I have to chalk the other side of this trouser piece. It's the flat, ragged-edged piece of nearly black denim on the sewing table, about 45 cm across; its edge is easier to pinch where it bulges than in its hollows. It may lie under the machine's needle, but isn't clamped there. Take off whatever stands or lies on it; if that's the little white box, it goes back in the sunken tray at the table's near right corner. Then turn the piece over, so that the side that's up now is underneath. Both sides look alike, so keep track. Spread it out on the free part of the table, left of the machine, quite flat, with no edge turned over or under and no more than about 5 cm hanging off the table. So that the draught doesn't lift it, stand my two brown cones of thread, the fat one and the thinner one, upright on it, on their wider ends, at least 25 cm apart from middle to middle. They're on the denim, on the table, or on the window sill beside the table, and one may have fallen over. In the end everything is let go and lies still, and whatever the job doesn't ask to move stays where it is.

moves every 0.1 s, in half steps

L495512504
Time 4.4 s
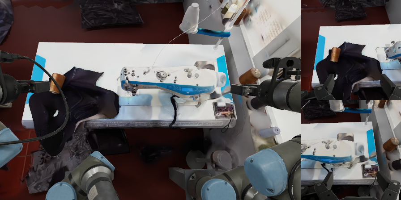C572 R590639310498588548600501501087 L414636308501587550600499499087

L489522509503502500500
L475554523507504499500
L465576530512506499500
L453606540514506499500
L446618545514508499500
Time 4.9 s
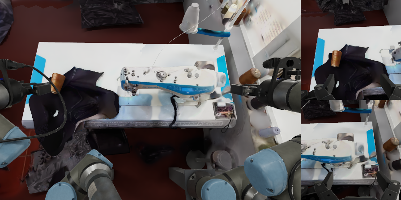C572 R590639310498588548600501501087 L407651314503583556600499496087

L441628551514508499500
L441626551516508498500
L441626551516508498500
L442628549516508498500
L442628549514508499495
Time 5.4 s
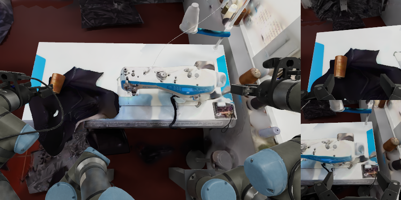C572 R590639310498588548600501501087 L394680326508576565599499489087

L442630549517508499495
L443628550517508499494
L443630550516508498500
L448614544513508497500
L454602539512508499500
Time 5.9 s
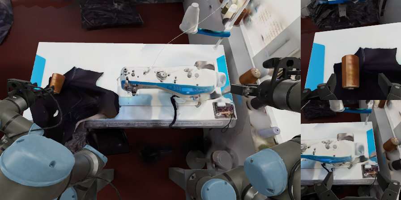C572 R590639310498588548600501501087 L381708336513567573599500483082

L470570526510504500500
L479550519507502499500
L489520509
L495508504
L498498501
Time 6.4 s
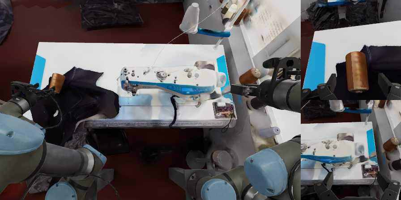C572 R590639310498588548600501501087 L378716339514564575598500481082

hold
L501510504
L505520509
L510542520
L513558526
L511570530
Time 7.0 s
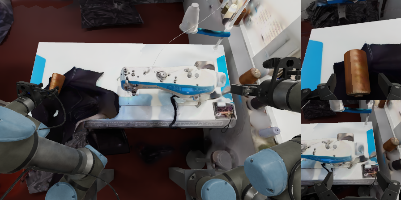C572 R590639310498588548600501501087 L379722342514564576598500481082

L506570531
L506556523
L505542519
L502520509500500500460
L501510504500500500460
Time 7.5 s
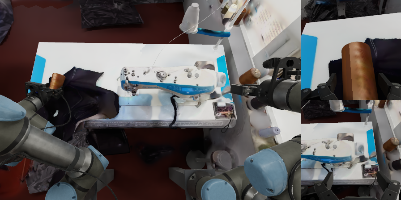C572 R590639310498588548600501501087 L380733347514564576598500481074

L500500500500500500460
L502500499500500500460
L502502499500500500468
L502500499500500500468
L500500500500500500468
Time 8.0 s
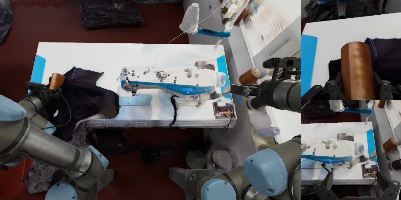C572 R590639310498588548600501501087 L380734347514564576598500481059

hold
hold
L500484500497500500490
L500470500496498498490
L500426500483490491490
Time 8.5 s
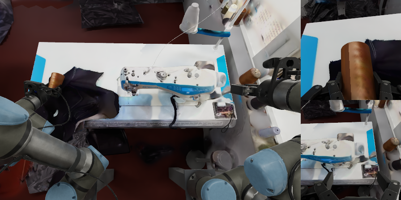C572 R590639310498588548600501501087 L380730347514566574598498482059

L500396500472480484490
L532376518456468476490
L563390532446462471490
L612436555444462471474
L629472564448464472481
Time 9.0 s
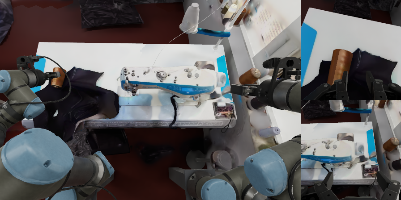C572 R590639310498588548600501501087 L389709352514584552597479509040

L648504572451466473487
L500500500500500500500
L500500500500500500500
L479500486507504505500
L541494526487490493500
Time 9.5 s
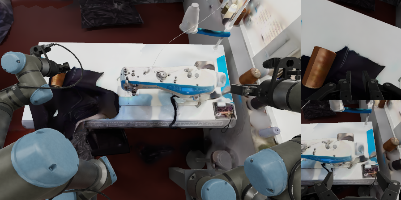C572 R590639310498588548600501501087 L403710358516590540594473523026

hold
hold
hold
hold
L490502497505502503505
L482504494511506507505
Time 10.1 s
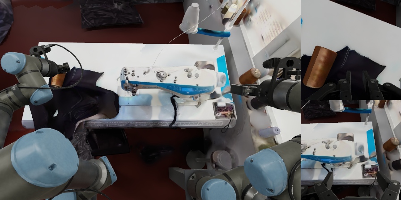C572 R590639310498588548600501501087 L402710358515590541594474522029

L462512481524514514519
L447514475533518520515
L431520468543522525530
L428520467544524527519
L430522466544524527530
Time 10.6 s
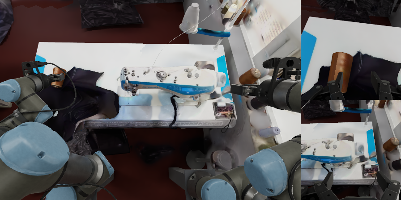C572 R590639310498588548600501501087 L389713352509577564599487501060

L434520468541522526518
L453516476530516519519
L466512483520512512508
L487506493508506504505
L493504495
